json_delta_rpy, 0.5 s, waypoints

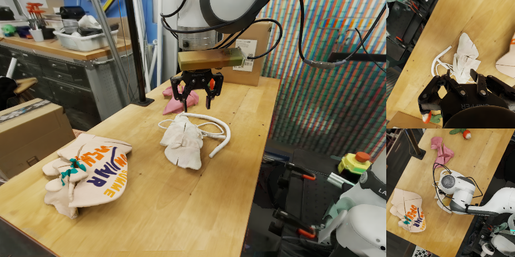R 519 110 138, -1 -1 -100, 76 65 -2, 59. Camera 271 540 406, 42 -70 -57, -85 -53 2

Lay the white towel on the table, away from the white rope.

{"arm": {"position": {"x": -21.3, "y": 15.1, "z": -73.9}, "rotation": {"roll": 0.6, "pitch": -1.1, "yaw": 0.0}}}
